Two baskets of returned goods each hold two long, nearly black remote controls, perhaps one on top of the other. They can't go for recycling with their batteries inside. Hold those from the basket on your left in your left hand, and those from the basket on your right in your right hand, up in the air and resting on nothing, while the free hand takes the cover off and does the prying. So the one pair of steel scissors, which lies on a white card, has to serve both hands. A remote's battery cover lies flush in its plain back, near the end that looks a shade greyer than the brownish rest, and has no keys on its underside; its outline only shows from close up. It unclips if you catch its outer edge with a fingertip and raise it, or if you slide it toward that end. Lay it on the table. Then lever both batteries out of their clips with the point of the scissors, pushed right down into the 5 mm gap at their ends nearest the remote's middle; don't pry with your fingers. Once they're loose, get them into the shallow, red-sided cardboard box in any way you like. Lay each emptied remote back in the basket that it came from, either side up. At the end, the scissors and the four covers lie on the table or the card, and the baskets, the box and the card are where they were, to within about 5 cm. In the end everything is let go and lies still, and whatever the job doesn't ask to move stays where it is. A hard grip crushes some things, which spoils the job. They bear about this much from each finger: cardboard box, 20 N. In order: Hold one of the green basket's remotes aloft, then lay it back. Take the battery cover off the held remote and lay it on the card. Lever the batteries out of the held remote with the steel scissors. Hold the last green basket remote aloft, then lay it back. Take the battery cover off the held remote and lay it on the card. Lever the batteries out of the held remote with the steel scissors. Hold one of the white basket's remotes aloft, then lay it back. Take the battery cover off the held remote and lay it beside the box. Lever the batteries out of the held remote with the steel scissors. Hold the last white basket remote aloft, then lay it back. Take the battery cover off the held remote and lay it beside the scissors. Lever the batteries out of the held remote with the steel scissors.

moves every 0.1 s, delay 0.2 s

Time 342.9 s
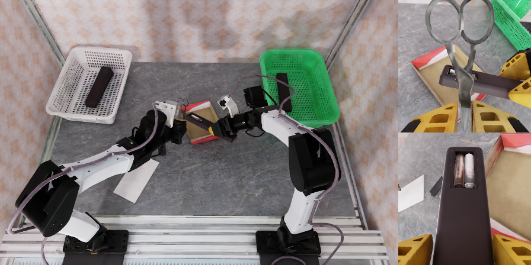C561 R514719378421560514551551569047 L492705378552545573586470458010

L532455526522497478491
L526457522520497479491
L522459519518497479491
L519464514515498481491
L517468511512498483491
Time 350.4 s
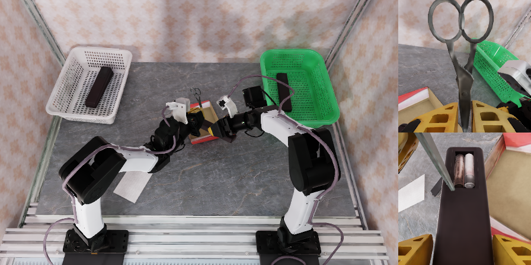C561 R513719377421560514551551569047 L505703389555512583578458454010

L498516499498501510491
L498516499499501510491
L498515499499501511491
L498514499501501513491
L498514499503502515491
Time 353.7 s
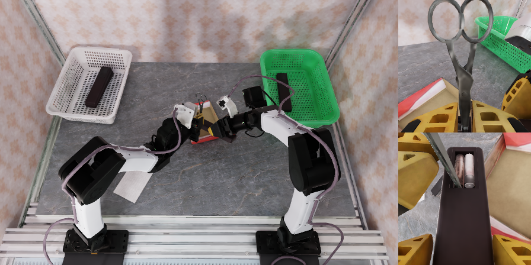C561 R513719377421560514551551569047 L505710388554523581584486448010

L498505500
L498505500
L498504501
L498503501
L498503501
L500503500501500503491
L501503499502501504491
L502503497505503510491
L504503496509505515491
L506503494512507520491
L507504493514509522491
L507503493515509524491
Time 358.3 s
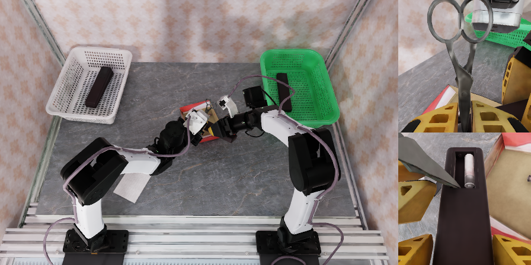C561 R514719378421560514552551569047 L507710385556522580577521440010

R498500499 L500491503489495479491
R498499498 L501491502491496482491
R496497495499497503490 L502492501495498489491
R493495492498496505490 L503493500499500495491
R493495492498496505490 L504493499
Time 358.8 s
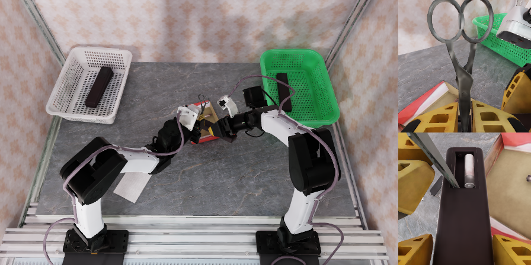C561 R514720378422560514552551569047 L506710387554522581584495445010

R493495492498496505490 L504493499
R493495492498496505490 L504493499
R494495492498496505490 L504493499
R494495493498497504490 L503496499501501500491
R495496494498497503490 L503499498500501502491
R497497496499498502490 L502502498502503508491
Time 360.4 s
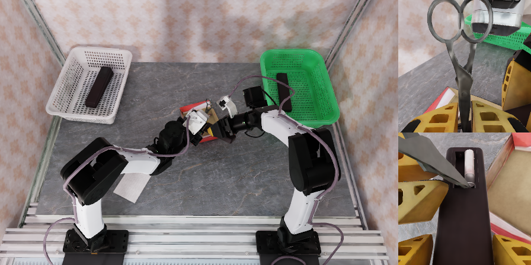C561 R512718376419557511547555569047 L508710385557521579575526439010

L498507500503501511491
L497507500501500509491
L497507501501499507491
L497507501500499507491
L496506501500499506491
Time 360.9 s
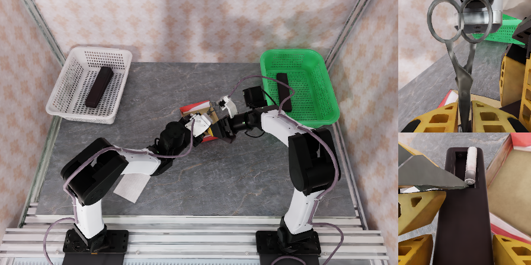C561 R513718376419558511548554569047 L509710384558522579570537438010

L496506501499498505491
L496504502499498503491
L497503502499498502491
L497503501
R499499499 L497502501
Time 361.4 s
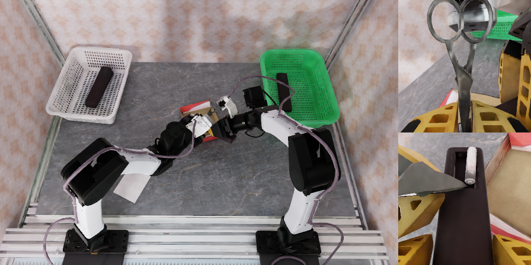C561 R513719376420559512549553569047 L509710384558523578568540438010

R499499499 L497502501
R499499499 L497501501498498499491
R499499499 L497499502497497496491
R499499499 L497494503495496489491
R499499499 L497490504493495483491
R499499499 L497487506490494477491
R499498499 L496485507489493473491
L496482507488493470491
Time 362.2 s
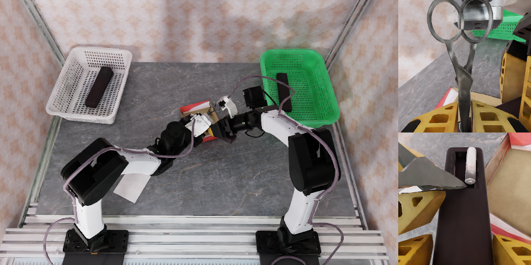C561 R513719376420559512549553569047 L509711384557523579571535439010

L497479508488493468491
R500499502 L496471509493495468491
R500500503 L497463509497496468491
R500500503 L496453510501496472491
R501502503 L496444510503497474491
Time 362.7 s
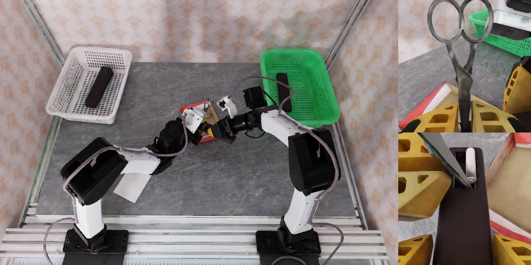C561 R512718375419557510547555569047 L507710386555523581581508442010

R501504502497503500490 L495433510500497482491
R501505501494504501490 L493423511496496487491
R502507500494504500490 L496427509499497489491
R502512496486507500490 L491428499500498489491
R502517492479509501490 L483439490498498492491
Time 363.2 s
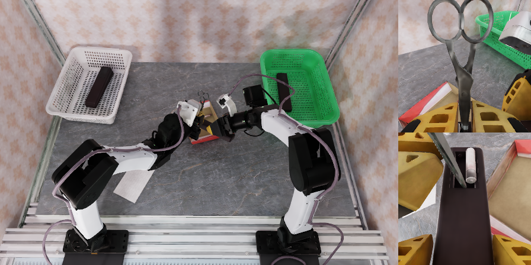C561 R511716377417554511545556569047 L505703388552526581585496447010

R503519490480508500490 L484449491499498493491
R503522490478508500490 L482444487503498490491
R503525489476509500490 L480443484506498488491
R504527488475509500490 L477444481507498487491
R504530488472510500490 L478449482508498487491
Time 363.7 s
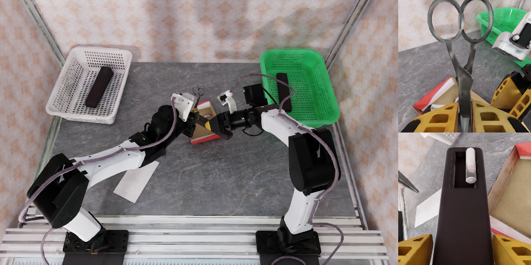C561 R510713378414550511546566560047 L499694382550536579585495448010

R504532487468511501490 L482455486508498488491
R504533487465512501490 L490463494507499488491
R504532487464513502490 L494467500507498489491
R505530488463513502490 L498467504508498488491
R505529488463514502490 L499465505508498487491
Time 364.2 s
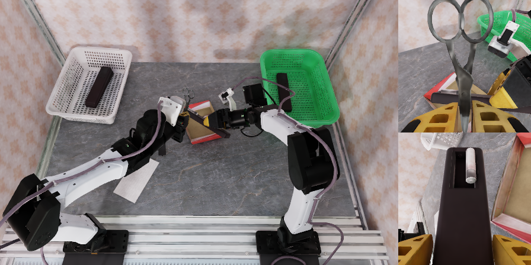C561 R508712378411545509545582537047 L493688374550536579585494448010

R506529489462514502490 L498464506509498487491
R506529489461514502490 L498463506509498487491
R506528490461514502490 L499464505509499488491
R506528491461514503490 L501466506509499489491
R506529492462514503490 L502472506508499491491
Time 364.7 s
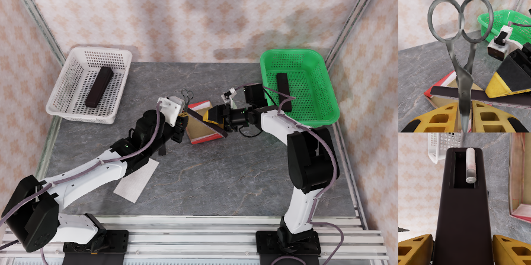C561 R507709378408538508538592505047 L492687374550535579586492449010

R506528494462514502490 L504478505507500493491
R506527496462514502490 L503483504506500494491
R506527497462514502490 L503486503505500496491
R507528497462514503490 L502491502503500497491
R507530498461514503490 L501496501
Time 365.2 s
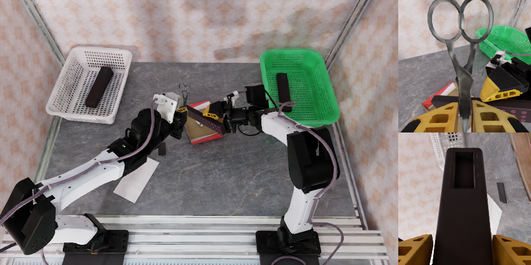C561 R506707379406532508529592475047 L492682375552527581585489449010

R507530500462514503490
R507529501462514502490
R507531500466513501490
R507533500469512500490
R507535498475509498490
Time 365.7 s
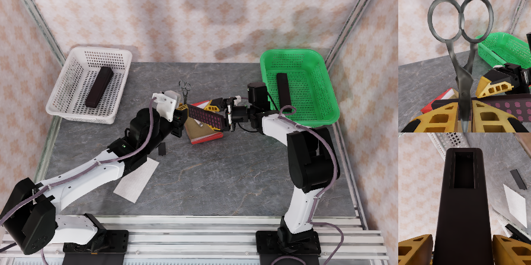C561 R506704381404525511516582445047 L492679376552524582585488449010

R507536497480507497490
R507538496484506496490
R507539496485505495490
R508540495486505495490
R508539495487505494490
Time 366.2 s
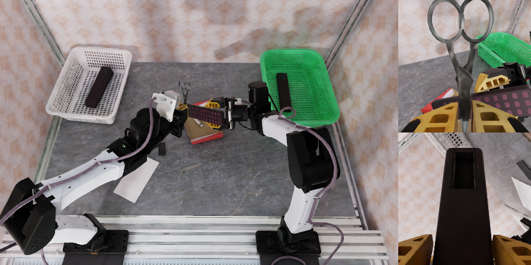C561 R506703382403523512510575435047 L492679376552524582585488449010

R507534496488504495490
R504522499493504496490
R503512501496503496490
R502507500498502497490
R501503500
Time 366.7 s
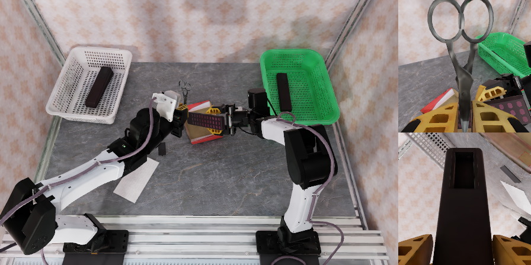C561 R508711381404527512510568427047 L492679376552524582585488449010

hold
hold
hold
R500498500
R499497500
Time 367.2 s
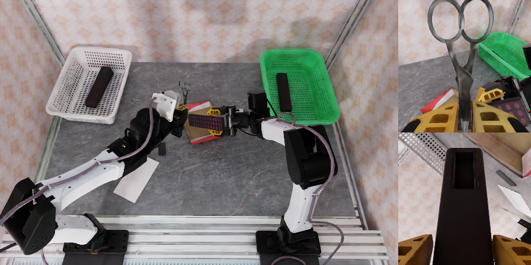C561 R508713381405529513510565425047 L492679376552524582585488449010

R499497500
R499497500
R499497500
R500497500
R500497500
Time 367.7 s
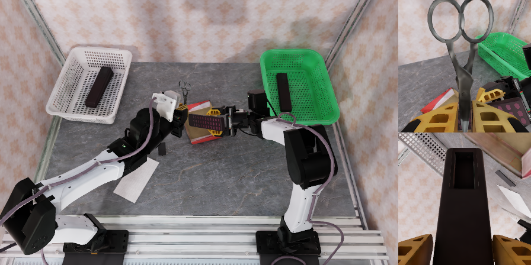C561 R508713381405529513511566426046 L492680375552525582585488449010

R499497500
R500498500
R499498500
R500498501
R500498500520494498490 L497503498498500502491
R500498500540489495490 L494506496496500503491
R499498500556484493490 L486514489490500506491
R500498500565481492490 L479517483486500509491
R500497501570480491490 L473520478482499511491
R500497501573479491490 L471524475480499512491
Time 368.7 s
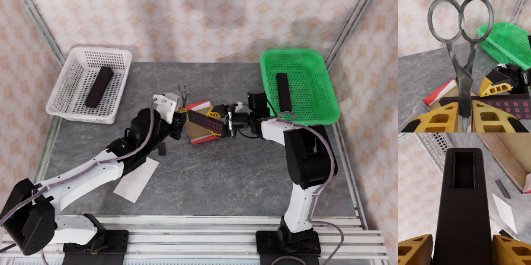C561 R508713381405529513520586453046 L490684374551533580586489450010

R500497501574479490490 L470527474478499513491
R499497501575478490490 L469529473476500513491
R505494504555485491490 L469529471476500514491
R511491507535493493490 L469529470476500514491
R523485514520501492490 L472526470478500513491
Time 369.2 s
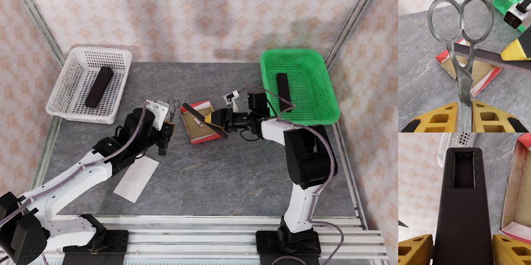C561 R508713380405529513532587536046 L479694366542559569588490454010

R532477520513506491490 L473524472479500512491
R534472522511507491490 L477519476482500510491
R535471521509508490490 L478518478483501510491
R535476518506508489490 L479520479484501510491
R537480517504509489490 L479522479483501511491
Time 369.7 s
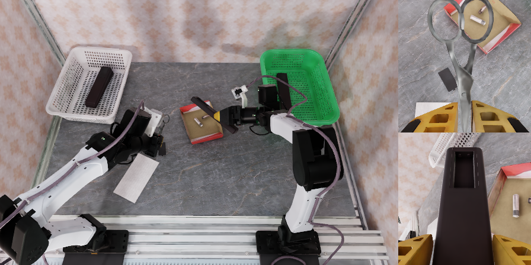C561 R519709387409535523542572555046 L468704357531580551591491459010

R527485511502507491490 L485517483487502509491
R529486512503507491490 L485517483487503509491
R531486513503508490490 L483516483486503509491
R538483518504510489490 L480519481484502511491
R543484522505511488490 L478521479483502511491
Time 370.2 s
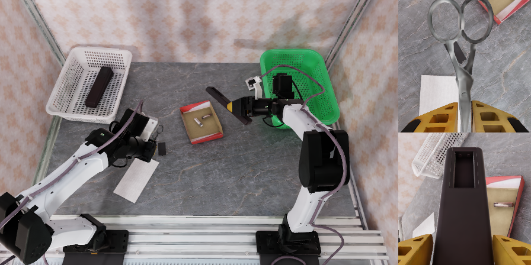C561 R530705392416543531553567552046 L463710351524589539592493461010

R543487521505511488490 L478522477482503511491
R543490521504511488490 L477521477482503511491
R529494514503508491490 L483515481486503509491
R530497515502508491490 L485515481487503508491
R533501517502508490490 L485516482487503508491
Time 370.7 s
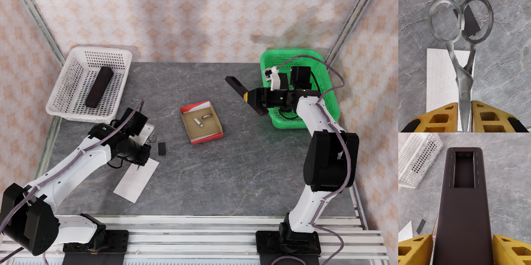C561 R546701401427551545568556547046 L456717346513596523593496463010

R541500522503510488490 L482520480486503509491
R533502519502509491490 L485518482488503507491
R533508519500509491490 L485520481489503507491
R534510519500509490490 L484524479488503507491
R541509524501511489490 L483529478487503508491
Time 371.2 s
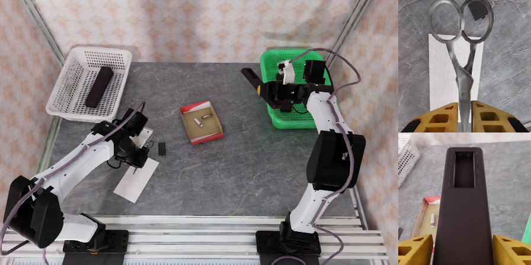C561 R559699406439557555579546541046 L452721344509598515593497463010

R534506519501509491490 L485524481489503506491
R535506520501509490490 L487523484491503505491
R536507521501509490490 L489524486493502504491
R543508525502511489490 L489528485493502504491
R535508519501509491490 L491523488494503504491
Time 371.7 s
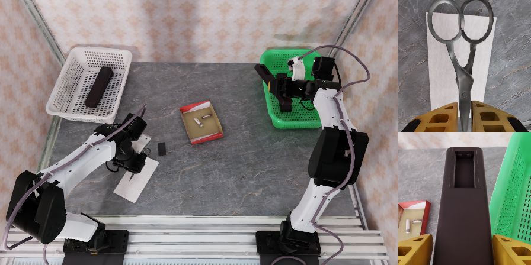C561 R571700413451561562587536533046 L449728340504600506593498463010

R536509520501510490490 L492521490495503503491
R537507523502510489490 L492522492496503503491
R544507527503512488490 L490526490495502504491
R537506521503510491490 L491521490495502504491
R539507522503510490490 L492516491495503503491
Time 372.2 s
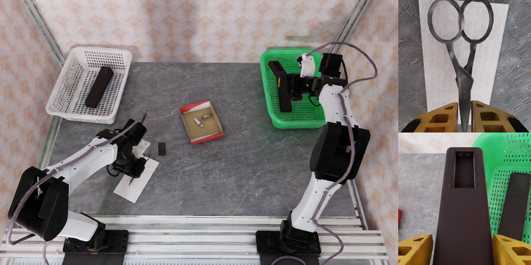C561 R582702418463565566593527525046 L447734339503600504593499463010

R540505525505510489490 L492513492496503503491
R545505531506511487490 L492514491496503503491
R538503525506510489490 L492513489495502504491
R537502524506510490490 L493511490495502504491
R534500523506509490490 L493509490495502503491
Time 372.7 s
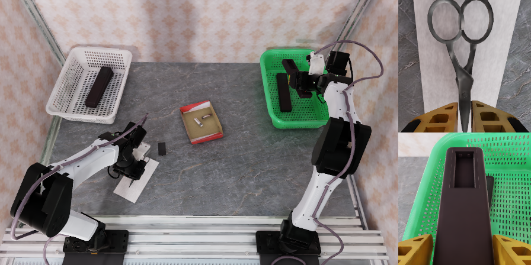C561 R596707425478568570598517514046 L446739338503600504593499463010

R533499525506508490490 L493508490495502503491
R532499523506508491490 L493507490495502503491
R528499520506507492490 L493507489495502503491
R525498518505507493490 L493506490496502503491
R520497516505505494490 L494504492497502503491
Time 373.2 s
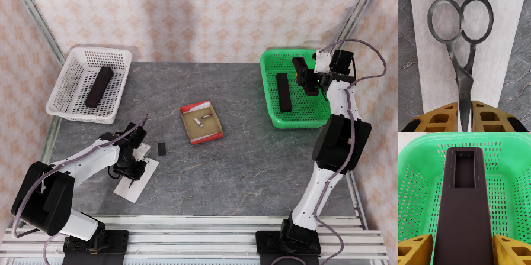C561 R604708428487568572599510508046 L446739338503600503593499463010

R518496516505505494490 L496502495498501502491
R518497514505505494490 L497501497
R519498515505505494490 L498500497
R520498516505505494490 L498500497
R520497516505505494490 L498500497
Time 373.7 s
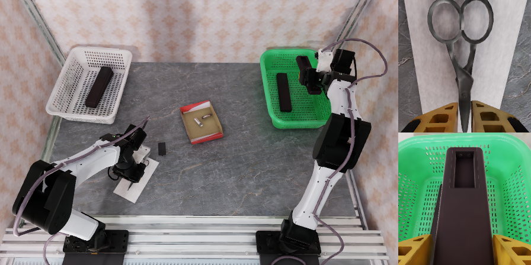C561 R607709430492568573600507505046 L446741337502600501592499461010

R518496515505505495490 L498500497
R515496513505504496490 L498500498
R513496512505503496490 L499500499
R512496512505503496490
R512496512505503496490
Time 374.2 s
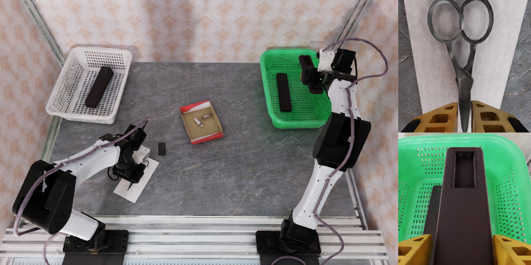C561 R609709431494568573600505503046 L445741336501600500592499461010

R511496511505503496490
R510497509504503497490
R507497506503502498490
R504497504
R502498502
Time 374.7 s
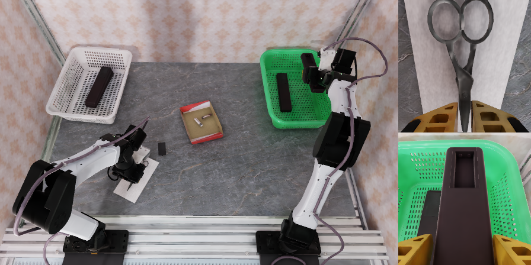C561 R612709433498566575600502501046 L445741336501600499592499461010

hold
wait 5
R499508499 L500501500
R499516499 L500503500
R498531499 L500506500
R497547498 L500509500
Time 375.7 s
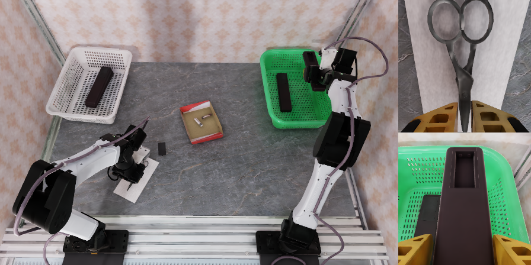C561 R613708435499564577600501501046 L445741336500600499592499461010

R496556496497500501490 L500510501
R496557497 L502509504
R496552498 L503507507503500499491
R497543500 L503507507503500499491
R496540500 L503506506503500499491
